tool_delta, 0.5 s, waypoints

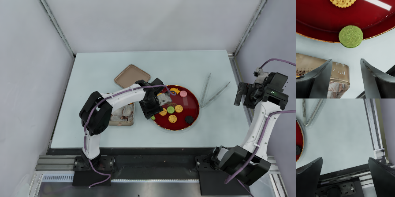R 427 738 397, 15 82 55, 96 0 -26, 85. L -34 898 434, 16 99 4, 36 -2 -93, 52. Camera 967, -3 86 51, 100 3 0

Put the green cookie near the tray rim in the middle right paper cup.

R500500500 L533506504503505495500
